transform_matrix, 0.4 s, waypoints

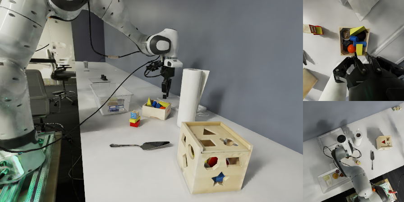R 662 73 111, 1 2 -100, 70 71 2, 39. Camera 210 -636 350, 43 85 -31, 90 -44 5
matrix: -0.712 0.702 0.010 0.662 0.702 0.712 0.017 0.073 0.005 0.019 -1.000 0.111; gripper: 0.039

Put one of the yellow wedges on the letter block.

matrix: -0.724 0.689 0.041 0.662 0.690 0.723 0.045 0.075 0.001 0.060 -0.998 0.067; gripper: 0.038
